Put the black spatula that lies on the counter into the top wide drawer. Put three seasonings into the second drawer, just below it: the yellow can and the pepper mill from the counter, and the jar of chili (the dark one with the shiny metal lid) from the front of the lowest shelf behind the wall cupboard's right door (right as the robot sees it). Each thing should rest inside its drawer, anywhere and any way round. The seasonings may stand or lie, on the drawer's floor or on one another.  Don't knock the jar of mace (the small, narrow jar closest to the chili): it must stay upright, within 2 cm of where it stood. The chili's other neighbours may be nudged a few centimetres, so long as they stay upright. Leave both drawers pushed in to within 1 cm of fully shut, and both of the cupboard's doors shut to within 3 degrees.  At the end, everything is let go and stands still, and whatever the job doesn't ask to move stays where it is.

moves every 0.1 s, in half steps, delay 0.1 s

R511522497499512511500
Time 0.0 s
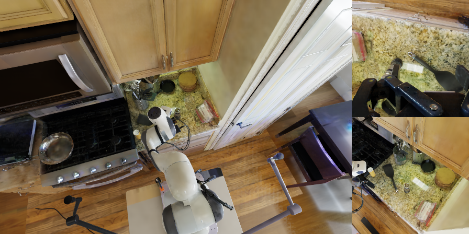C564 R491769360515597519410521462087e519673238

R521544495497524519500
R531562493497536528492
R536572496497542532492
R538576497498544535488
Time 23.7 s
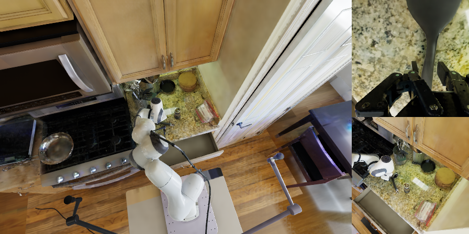C564 R469844401500600497518503598037e469713304

R502540517505500498500
R501532519507500499500
R501520516507500499500
R500512513507500499500
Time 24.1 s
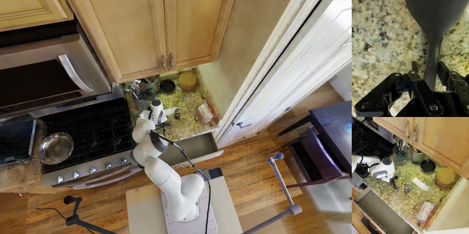C564 R469851402500600497518503598037e468718306

R500504513
R500500513
R500500513505500498462
R501500512505500498462
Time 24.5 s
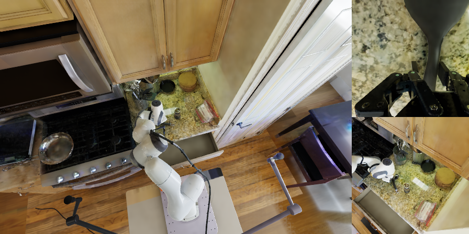C564 R469852402500600497518503598036e468719307

R502502510504500500465
R502502505503500499474
R502488501501500498479
R503472499500500500479
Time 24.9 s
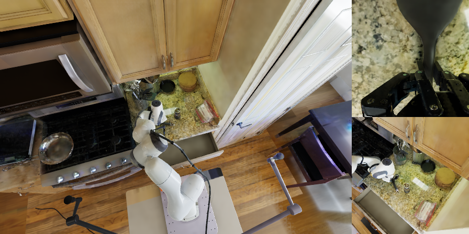C564 R469851403500600499518501598021e468718307

R509442491500500500479
R516412482
R523388469
R527374453
